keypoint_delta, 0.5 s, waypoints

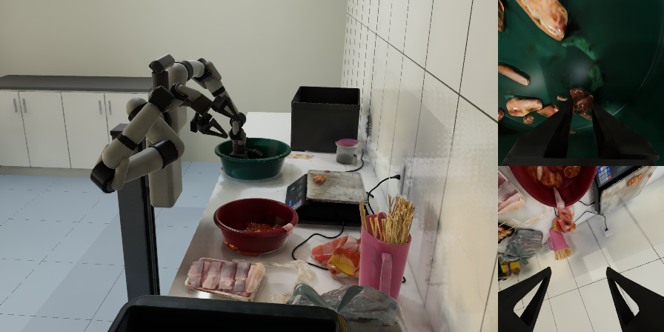R -59 421 1516, 79 61 -7, 37 -39 85, 89. L -46 831 2219, 0 100 0, -31 0 -95, 29. Camera 847, 0 34 94, 100 0 0

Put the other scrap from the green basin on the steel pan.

L502500500502500506498500496
